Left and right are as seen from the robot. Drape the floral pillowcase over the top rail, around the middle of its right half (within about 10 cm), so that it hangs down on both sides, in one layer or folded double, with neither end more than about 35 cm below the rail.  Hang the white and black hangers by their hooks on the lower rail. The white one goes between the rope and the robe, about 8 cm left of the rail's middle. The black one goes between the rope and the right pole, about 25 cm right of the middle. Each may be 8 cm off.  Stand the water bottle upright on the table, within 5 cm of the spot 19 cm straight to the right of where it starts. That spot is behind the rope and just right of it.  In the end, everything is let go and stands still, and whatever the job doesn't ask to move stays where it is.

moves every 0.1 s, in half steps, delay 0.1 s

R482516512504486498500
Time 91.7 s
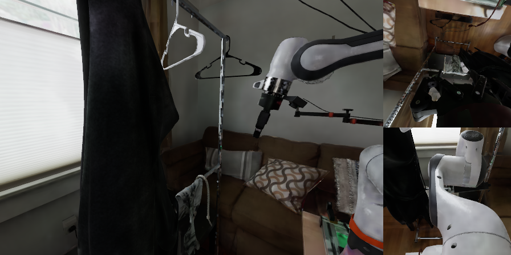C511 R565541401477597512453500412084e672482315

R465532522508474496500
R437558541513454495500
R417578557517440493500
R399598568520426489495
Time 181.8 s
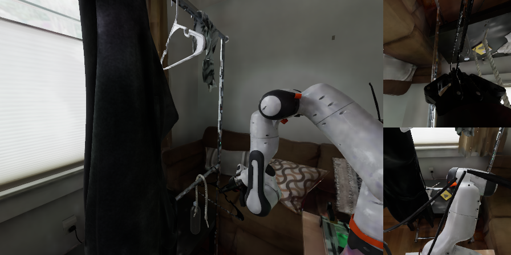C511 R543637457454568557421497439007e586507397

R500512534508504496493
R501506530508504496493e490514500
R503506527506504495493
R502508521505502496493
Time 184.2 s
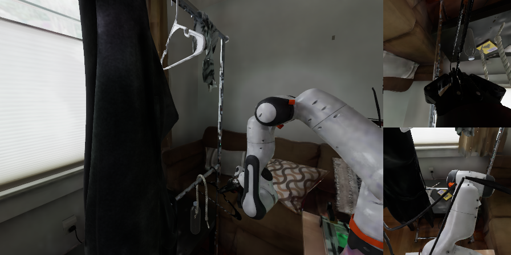C511 R542640462455565561419500441007e584513399

hold
hold
hold
hold
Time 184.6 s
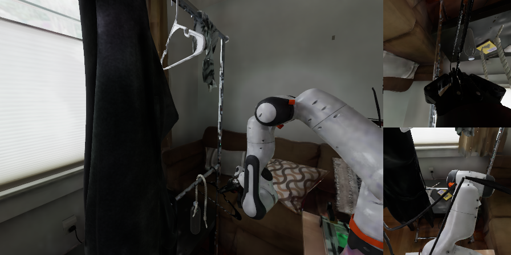C511 R542640462455565561419500441007e584513399

hold
hold
hold
hold
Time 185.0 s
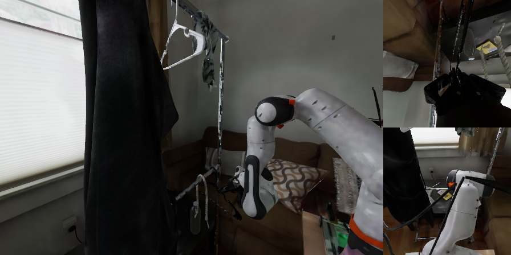C511 R543640462455565561419500441007e584513399

hold
hold
hold
hold
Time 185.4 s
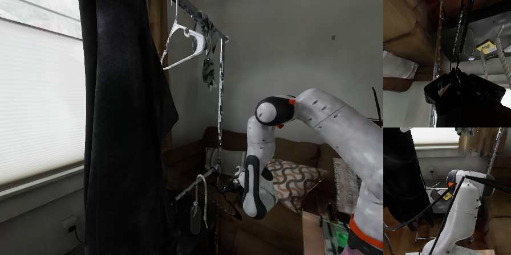C511 R543640461455566561419500441007e584513399

hold
hold
hold
hold
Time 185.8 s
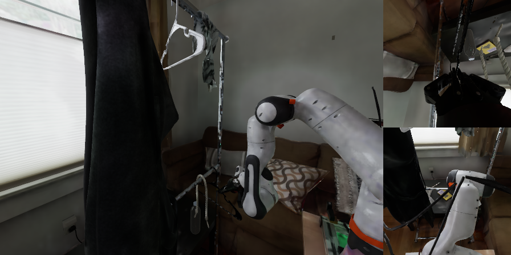C511 R543640462455566561419500441007e584512399

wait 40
R500500500500500500535
R500500500500500500535
R500500500500500500533
R501500498500500500525
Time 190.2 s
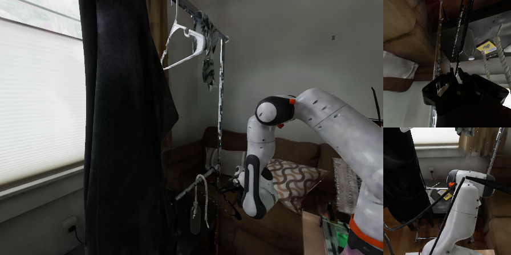C511 R542639462455566561419500441022e584512399

R501500498500500500516
R501500498500500500507
hold
hold
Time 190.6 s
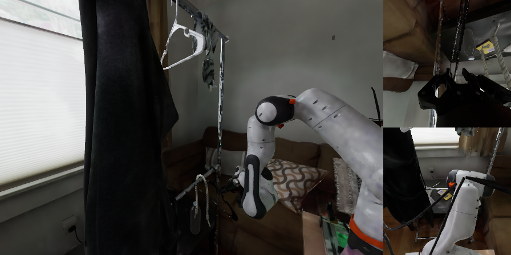C511 R542639462455566561419500441042e584512399

hold
hold
hold
hold
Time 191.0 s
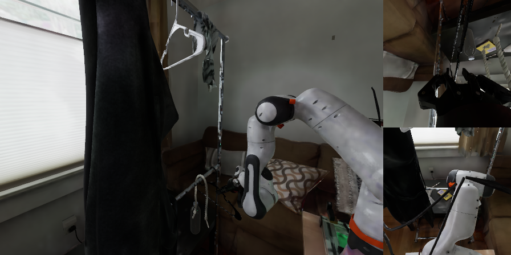C511 R542639462455566561419500441042e584512399

hold
R511480484497500498500
R522458469493500495500
R538420449489500492500
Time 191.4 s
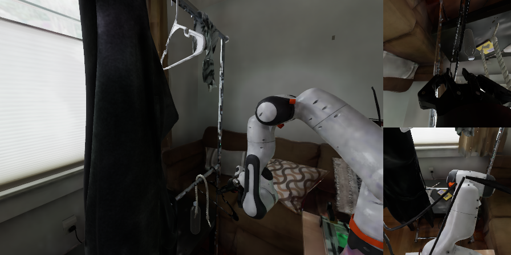C511 R543639461455566561419500441042e585510398

R550386432484500489500
R550356435483500486500
R547334443485500487500
R539318461488498489500
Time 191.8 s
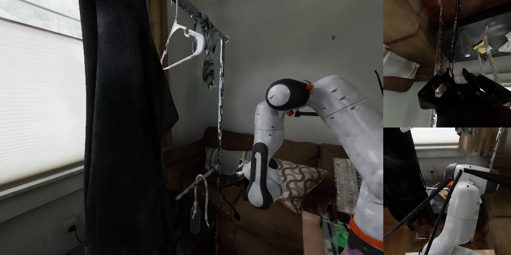C511 R546625455457570558419499441042e592496390

R533314474491498491500
R529310486493498493500
R526308491495500494500
R525306493496500495500
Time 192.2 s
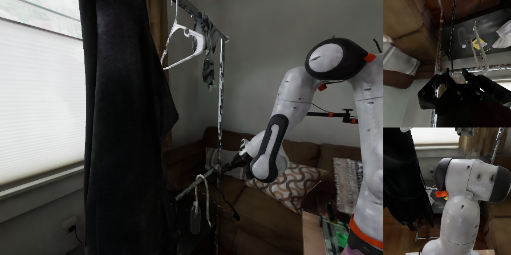C511 R548599454458573555420499440042e609475370

R522304493
R520304489495500497500
R513304485494502498500
R499302473493500500500
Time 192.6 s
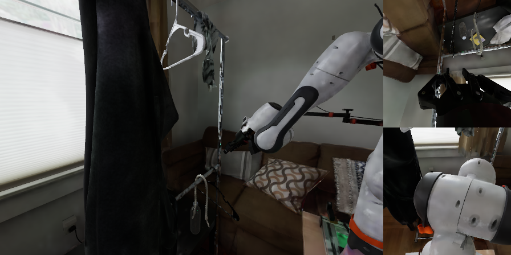C511 R551571455460574554421502439042e629467347

R491300464493500500500
R485302448493498500500
R481302436493496500500
R473310416490496500500
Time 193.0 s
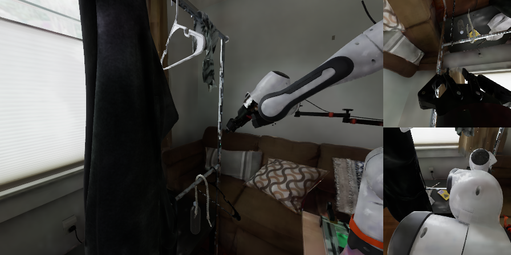C511 R551542451461575553422503438042e645468330

R468316399490496500500
R460328382488494499500
R457336370487492501500
R453348358486492500500
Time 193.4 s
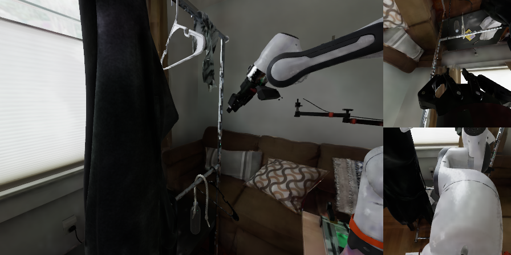C511 R548515437462577551423504436042e655473319

R450356351486492500500
R447366341486490500500
R445374335484490499500
R444382329484488499500
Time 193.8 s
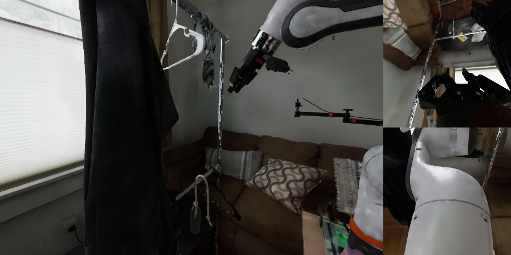C511 R543493416461579548426504433042e660476314

R442384328484488499500
R442386328484488499500
R441384325483488496500
R430380339485490497500
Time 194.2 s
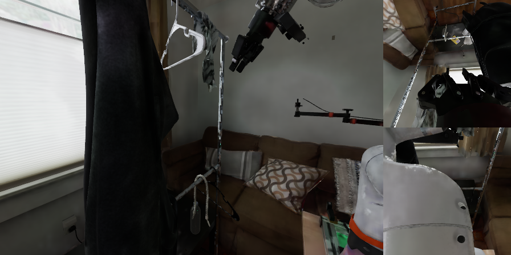C511 R538477391461581544429504429042e659477313

R414374350486492500500
R388372402492500504500
R366372448497508508500
R350384522504518512500
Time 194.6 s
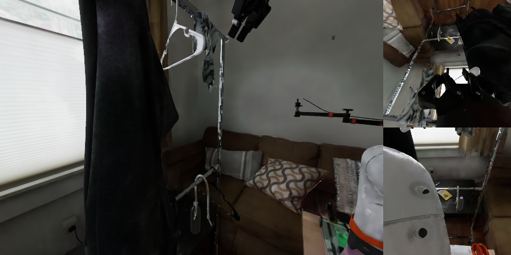C511 R529459369459580544431504428042e652474315

R341396577507526515500
R354414601506526516500
R367428603506524516500
R395442580501518516500
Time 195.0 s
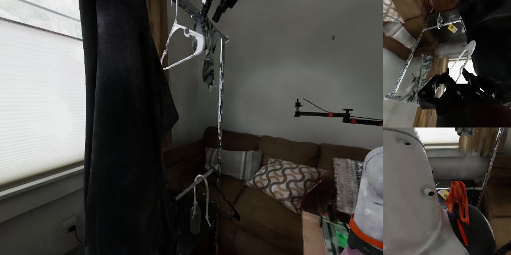C511 R511445377461573557422507438042e633468324

R417452559500512514500
R448466532495506511500
R471478514491504509500
R485488504489502505500
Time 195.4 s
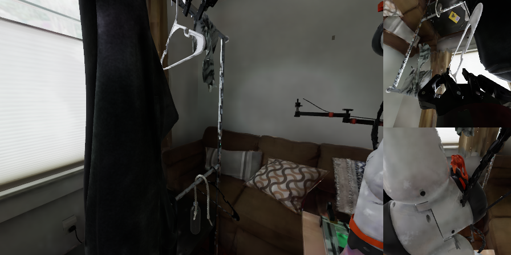C511 R500440387461568563418505444042e621467334

R491492499491500503500
R491496499492500501500
R490500500493500503500
R489502502494500501500
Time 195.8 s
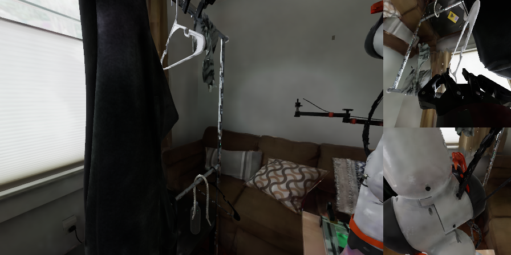C511 R500438386461568562417503444042e618467335

R492502504
R494502501
hold
hold
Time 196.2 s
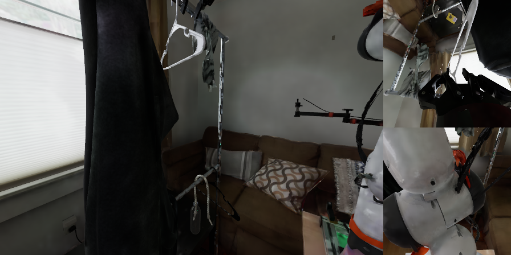C511 R498438387461570560417502444042e617467337

R502500497
R504500498
hold
hold
